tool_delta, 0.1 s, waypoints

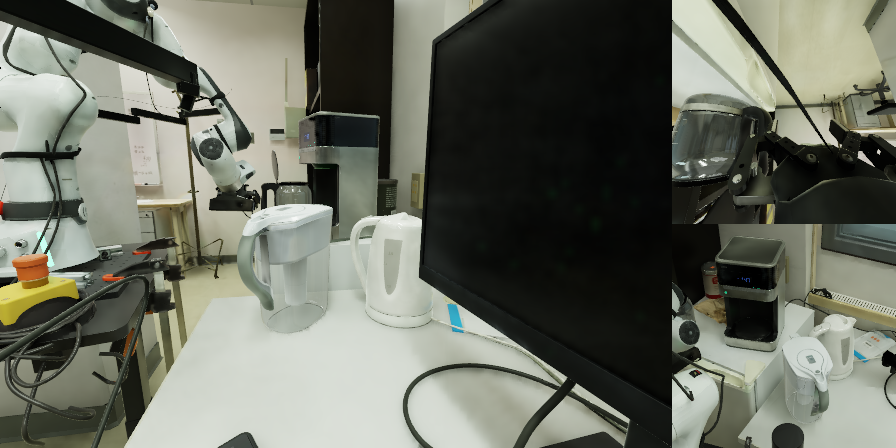R -356 158 1145, -1 62 79, -100 0 -2, 88. Camera 221, 0 19 98, 100 0 0

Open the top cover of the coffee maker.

R498513481499500500499
